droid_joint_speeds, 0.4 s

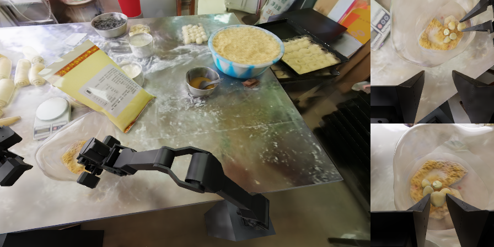R joints 65 134 91 7 0 0, 263 110 49, 35 74 -58, 90 -43 0, 21. L joints -40 85 76 -69 0 0, 228 258 170, 16 -14 -98, -64 -77 0, 46. Camera -17 -216 664, 54 -8 -84, -14 -99 0

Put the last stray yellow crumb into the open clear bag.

[0.00, -0.02, 0.00, 0.00, 0.00, -0.02, 0.45, 0.00, 0.00, 0.00, 0.00, 0.00, 0.00, 0.47]
